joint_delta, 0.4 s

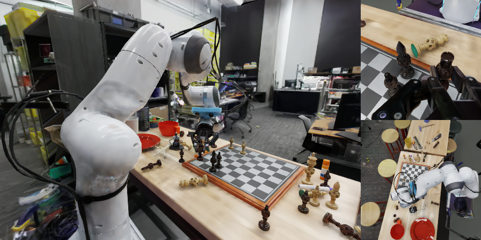R joints 2 37 19 -91 -18 68 -1, 429 81 86, -74 -44 -52, -49 87 -5, 25. Camera -97 -389 391, 64 73 -24, 75 -66 0

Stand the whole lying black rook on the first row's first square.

R505525503509503517499476
